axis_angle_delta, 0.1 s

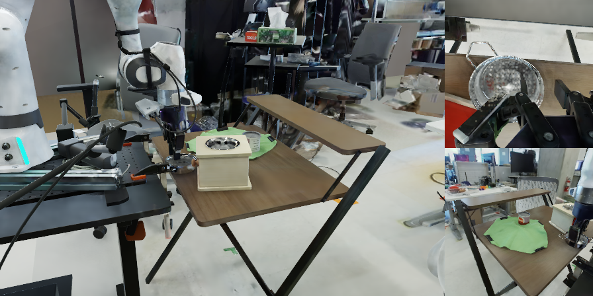R 416 24 34, -1 -1 -100, -12 99 -1, 42. Camera 213 -1038 486, 30 88 -37, 95 -32 0

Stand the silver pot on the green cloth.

position: 0.3 0.0 -1.4; rotation: 0.58 -0.22 0.78 1.4; gripper: 4.2
